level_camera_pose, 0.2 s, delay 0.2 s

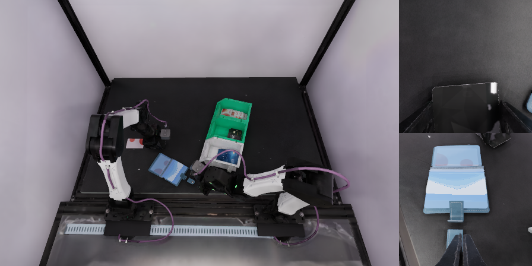R -35 893 320, -70 58 42, 51 0 86, 0. L -211 950 517, 40 92 -4, -2 -3 -100, 53. Camera 965, -1 86 51, 100 2 0
R491723330430558542551500586000 L447737379540592496498497400053

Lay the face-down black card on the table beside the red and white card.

L447737379540592496498497400064
